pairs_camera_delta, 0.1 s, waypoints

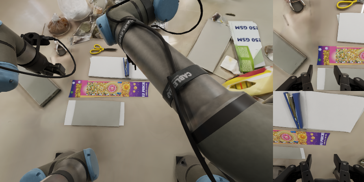R 27 -114 610, 6 71 70, 100 -7 -1, 59. L -372 -76 596, 3 26 97, 100 2 -4, 56. Camera 709, -3 -26 -97

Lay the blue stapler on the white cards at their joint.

done
